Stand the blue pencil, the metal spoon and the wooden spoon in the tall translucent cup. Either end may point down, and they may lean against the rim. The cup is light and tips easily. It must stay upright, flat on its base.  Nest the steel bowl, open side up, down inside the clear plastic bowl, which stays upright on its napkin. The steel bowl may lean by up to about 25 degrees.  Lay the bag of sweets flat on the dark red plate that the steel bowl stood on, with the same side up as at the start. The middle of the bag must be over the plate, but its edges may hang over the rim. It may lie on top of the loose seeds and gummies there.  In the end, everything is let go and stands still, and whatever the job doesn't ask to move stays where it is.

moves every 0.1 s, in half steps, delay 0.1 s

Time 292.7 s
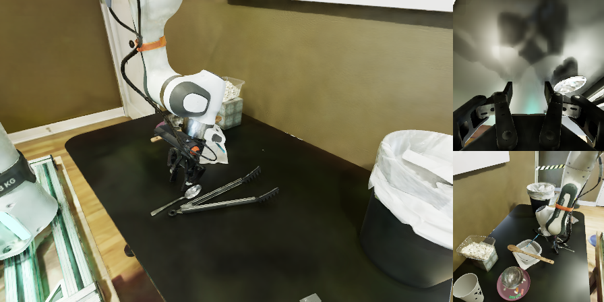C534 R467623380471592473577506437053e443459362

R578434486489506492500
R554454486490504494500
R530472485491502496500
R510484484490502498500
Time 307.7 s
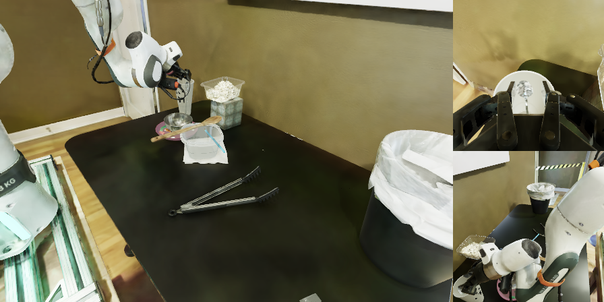C534 R453580519534557575591498460044e402481397

R535444342496540554500
R560456320495554570500
R579476301493566584500
R586488293492574591500
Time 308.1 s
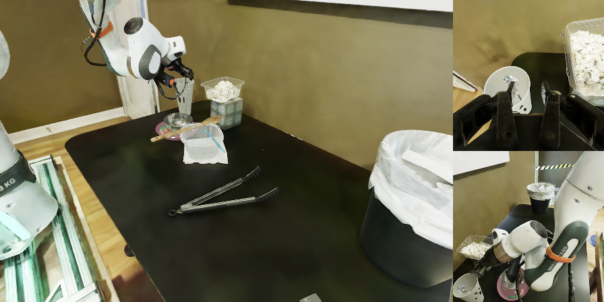C534 R462573500533565568575525439044e411465385

R585498290493580593493
R578504291492582591493
R570514292489584590493
R565522295489584589500
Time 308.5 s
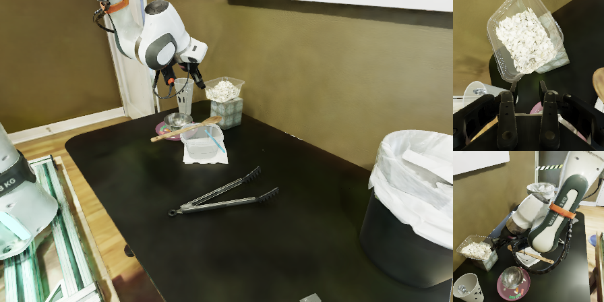C534 R480574474525580555526549417037e426453368

R559530296488586587500
R553534299489588584500
R543542301488586582500
R534546304487586581500
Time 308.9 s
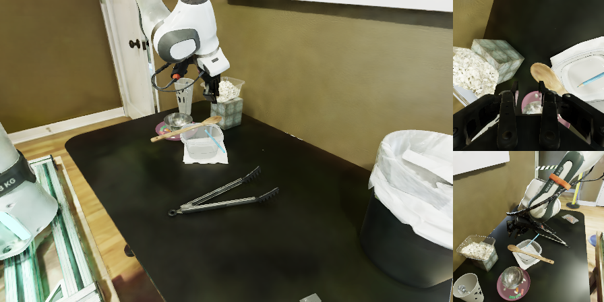C534 R495579445511590542467543416035e435448352

R523550309487582576500
R517552310485580572500
R507548331488570564500
R499542351490560556500
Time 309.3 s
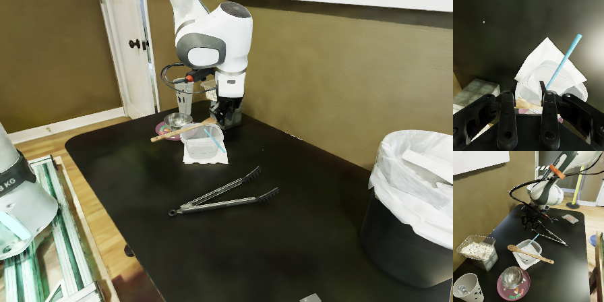C534 R502587419496593535429522433035e438448345

R487530394493546544500
R479524428496534533500
R474514466498520523500
R471506492501512515500
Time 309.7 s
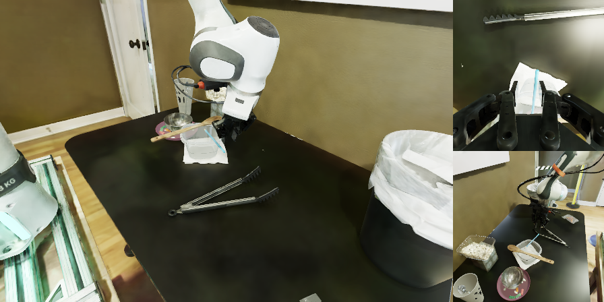C534 R505592401486593533413505451035e441448340

R472502503501506511500
R473500505500504509500
R473500505500504509500
R473500505502504508500
